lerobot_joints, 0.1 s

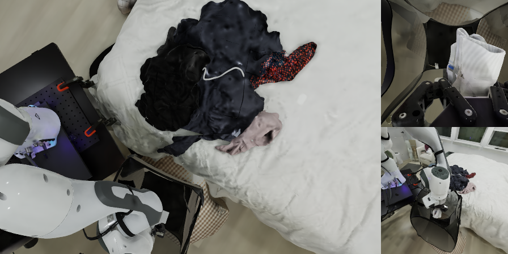R joints -40 33 -31 -123 30 149 48, 167 -534 213, -2 0 -100, 62 -79 -1, 51. Camera 476 -345 1136, 2 3 -100, 84 -54 0
{"j1.pos": -39.7, "j2.pos": 33.4, "j3.pos": -30.9, "j4.pos": -123.2, "j5.pos": 29.7, "j6.pos": 149.0, "j7.pos": 48.0, "grip.pos": 58}

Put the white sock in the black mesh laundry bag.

{"j1.pos": -43.8, "j2.pos": 38.4, "j3.pos": -26.0, "j4.pos": -120.9, "j5.pos": 34.4, "j6.pos": 152.2, "j7.pos": 44.1, "grip.pos": 16}
